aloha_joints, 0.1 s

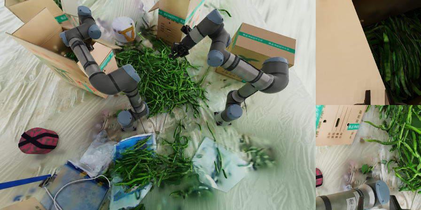R joints -24 -91 -73 -72 108 66, 293 83 557, -6 61 -79, 8 -78 -62, 33. L joints -59 -99 -74 -91 111 -99, 518 723 401, -10 36 -93, 76 63 16, 21. Camera -295 231 1208, 37 -5 -93, -6 -100 3
[-1.032, -1.731, -1.288, -1.589, 1.940, -1.735, 0.24, -0.415, -1.586, -1.272, -1.257, 1.884, 1.143, 0.38]

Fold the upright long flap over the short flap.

[-1.033, -1.734, -1.256, -1.618, 1.939, -1.736, 0.22, -0.415, -1.586, -1.272, -1.257, 1.884, 1.143, 0.38]
